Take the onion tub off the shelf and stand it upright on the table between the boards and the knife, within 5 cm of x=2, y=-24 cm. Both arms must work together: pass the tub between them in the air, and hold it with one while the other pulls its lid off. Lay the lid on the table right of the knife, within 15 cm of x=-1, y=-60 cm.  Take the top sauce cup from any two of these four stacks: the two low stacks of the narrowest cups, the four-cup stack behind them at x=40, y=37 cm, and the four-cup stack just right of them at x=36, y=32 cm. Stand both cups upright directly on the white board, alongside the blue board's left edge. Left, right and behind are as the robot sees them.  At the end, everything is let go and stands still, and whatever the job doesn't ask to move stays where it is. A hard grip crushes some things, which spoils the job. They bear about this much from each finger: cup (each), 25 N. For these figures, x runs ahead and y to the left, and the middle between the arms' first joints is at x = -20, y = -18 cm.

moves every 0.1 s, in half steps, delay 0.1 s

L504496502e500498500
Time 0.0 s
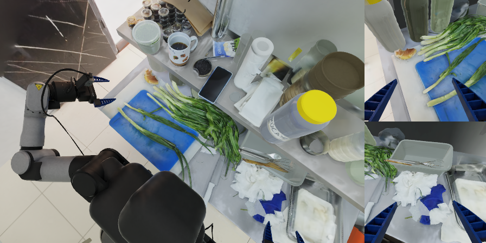C572 R596693209524560577595501469102e523655122 L414694354575558533541500409102e365666267

L516484511508500497500e498494501
L531464522514500492500e498490501
L546450528519502488500e498484504
L560438533522502486500e498478507
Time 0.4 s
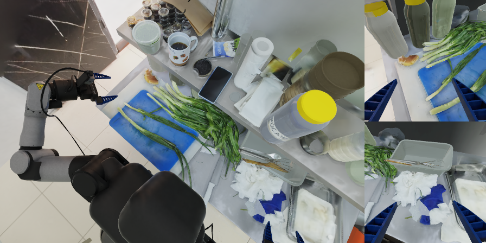C572 R596693209524560577595501469102e523655122 L418689358577552537541505409102e365665268

L568430534522500483500e496474505
L571426535522498479500e496472505
L572424533520494477500e498470507
L570426530518492477500e498470507
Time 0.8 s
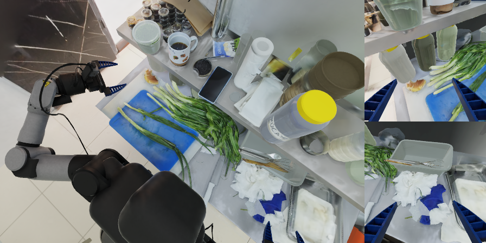C572 R596693209524560577595501469102e523655122 L432673365582533546544514411102e365660269

L566432528515490476500e499468508
L556442528508486477500e500468510
L548458527502484479500e501470512
L539470526501482482500e501472512
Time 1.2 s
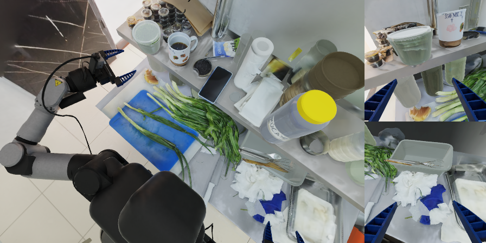C572 R596693209524560577595501469102e523655122 L444658372582513556555513417102e364654271

L529486526496482485500e503474510
L521500522493482488500e503478510
L514508519491484492500e503480510
L510516513491486494500e503484508
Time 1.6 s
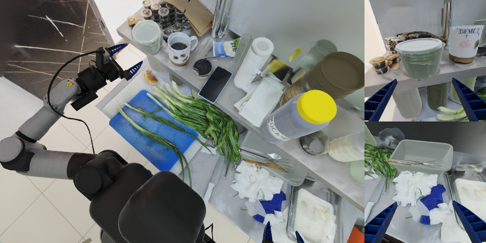C572 R596693209524560577595501469102e523655122 L450655378574506567566505425102e365649273

L504514509493490498500e502488506
L504512505494494499500e502492503
L501506502e501496502
hold
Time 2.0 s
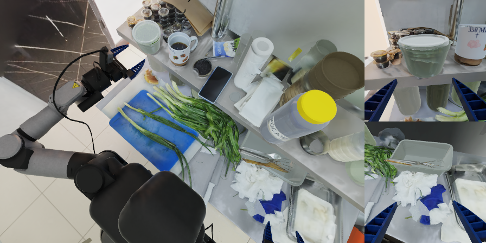C572 R596693209524560577595501469102e523655122 L450657379570507571571500430102e365647274

hold
hold
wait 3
L507500510
L516500518
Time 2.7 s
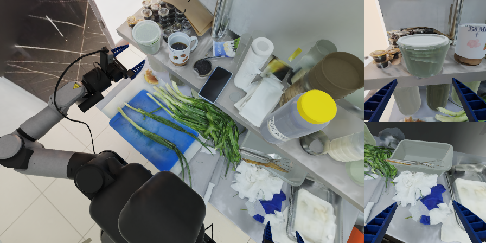C572 R596693209524560577595501469102e523655122 L451657379570508571571500430102e365647275

L523502520
L522504519
L520504520
L520502520
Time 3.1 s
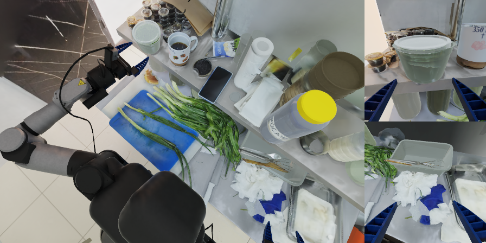C572 R596693209524560577595501469102e523655122 L455657383570508571571501430102e367646280

L520502520
L519502518
L516502515
L515502514
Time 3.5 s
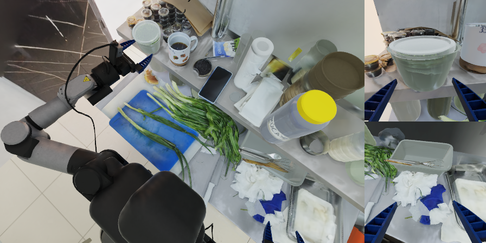C572 R596693209524560577595501469102e523655122 L458658387570508571571501430102e369646285

L512502513
L511502512
L510502510
L508502507
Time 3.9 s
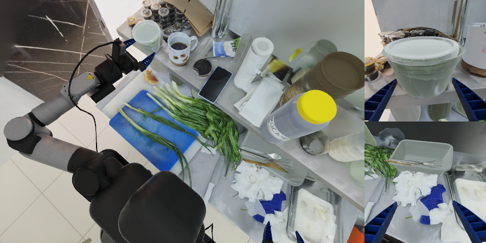C572 R596693209524560577595501469102e523655122 L460658389570508571571501430102e370646288

L506502508
L506502508
L509500508
L508500507
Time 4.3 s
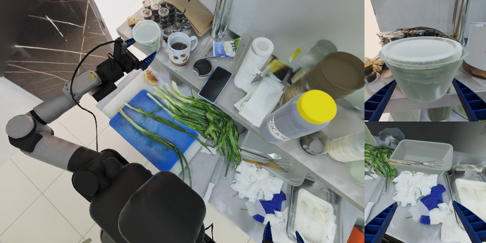C572 R596693209524560577595501469102e523655122 L462658391570508571571501430102e371646290

L508502507
L506502508
L508502507
L508502507
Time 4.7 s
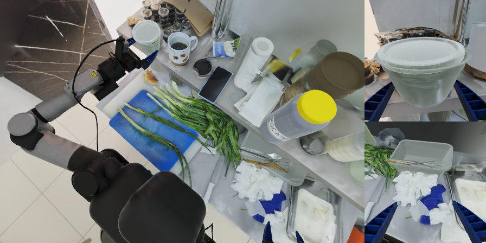C572 R596693209524560577595501469102e523655122 L463658392570508571571501430102e372646292

L508502507
L506500508
L506500508
L508502507
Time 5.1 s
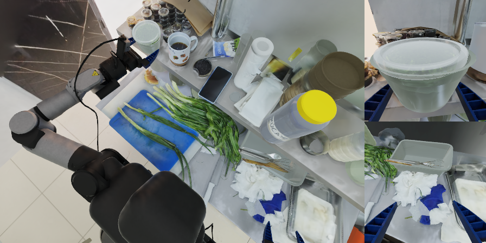C572 R596693209524560577595501469102e523655122 L464658393570508571571500430102e373646293

L506502505
L502502503
hold
hold
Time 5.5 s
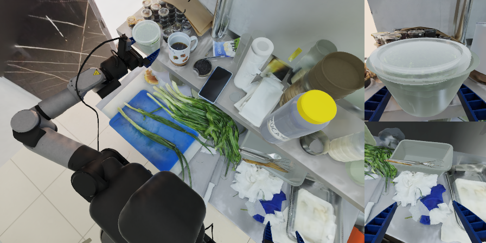C572 R596693209524560577595501469102e523655122 L465658394570507571571500430102e373646294

hold
L500500500500500500460
L500500500500500500460
L500500500500500500460
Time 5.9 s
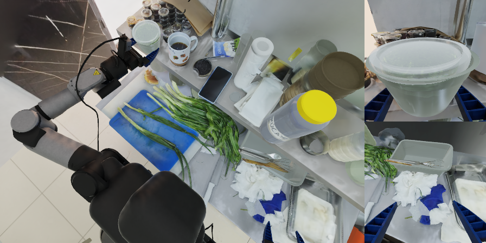C572 R596693209524560577595501469102e523655122 L465658394570507571571500430091e373646294

L500500500500500500460
L500500500500500500460
L495492494500502500490
L489484486500504500490
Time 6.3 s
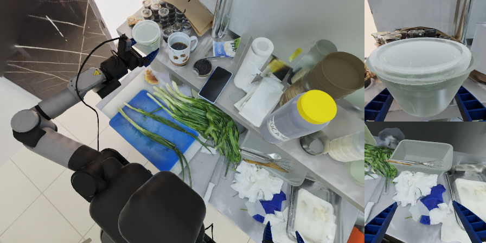C572 R596693209524560577595501469102e523655122 L465658394570508571571500430090e373646294

L484478482502504499490
L486480485
L488482484500506500490
L486482481499510498490
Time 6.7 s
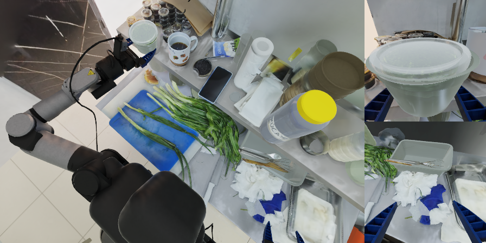C572 R596693209524560577595501469102e523655122 L463655391572508569569501427090e371645291

L480480483500508497490
L480480483502508499490
L483478480500510500490
L480478483500508500490
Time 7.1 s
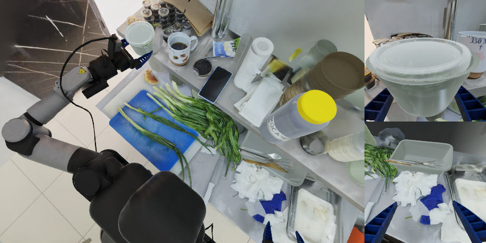C572 R596693209524560577595501469102e523655122 L460652386577508563563500422090e370645287

L486484491
L487486490502506499490
L487484482502510499490
L480478483502508499490
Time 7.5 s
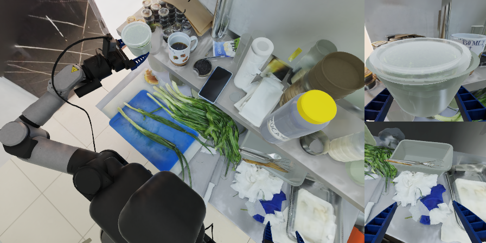C572 R596693209524560577595501469102e523655122 L458650383581508558559500419090e369645285

L481476482502508499490
L481478482502508499490
L481480482500510500490
L487486490
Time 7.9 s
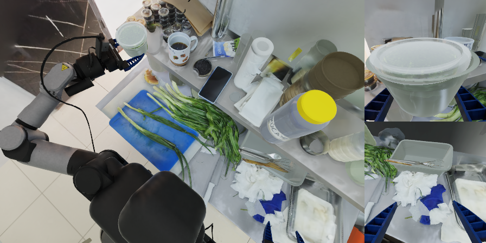C572 R596693209524560577595501469102e523655122 L454647379585508553553500415090e368645282

L487484490502504499490
L485482484502508499490
L481478482502508499490
L484478485502508499490
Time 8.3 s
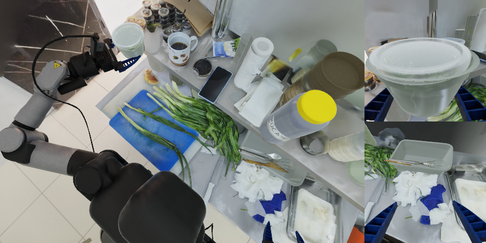C572 R596693209524560577595501469102e523655122 L452645376587508548548500413090e367645281

L491486492
L496492498
L502494499
L502494499
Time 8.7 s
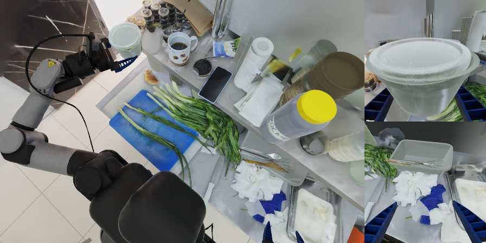C572 R596693209524560577595501469102e523655122 L450643375589508545546501411090e367645281

L500494500
L500494500
L500494500
L500496500
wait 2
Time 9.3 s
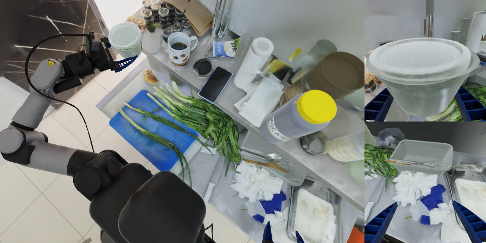C572 R596693209524560577595501469102e523655122 L450642374589507545545501411090e367646280

L496508498e499504496
L484532492498500504490e495518486
L472570483495500506490e490536477
L468604471493502508490e489556468
L475636454490506510490e492576463
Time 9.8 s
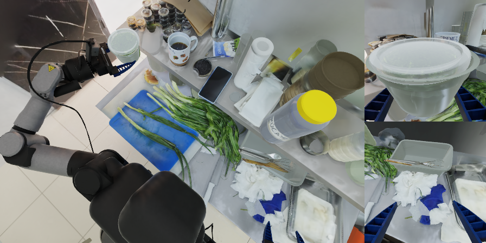C572 R596693209524560577595501469102e523655122 L447652372589511545545501411090e366651278

L492662436486512508490e500596463
L519678416484520505490e511612464
L555688394482528503490e526624468
L595682369482536499490e544632472
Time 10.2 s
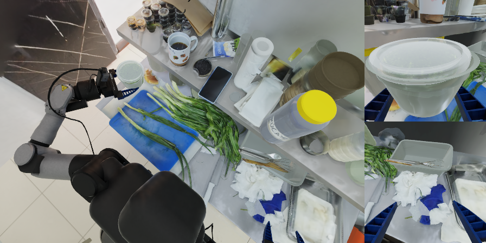C572 R596693209524560577595501469102e523655122 L446685358592521535536495407090e367670270

L635664347484546492490e562634479
L665634327487554490490e579630486
L683598311492560486490e594622492
L687558303498564484490e605608497
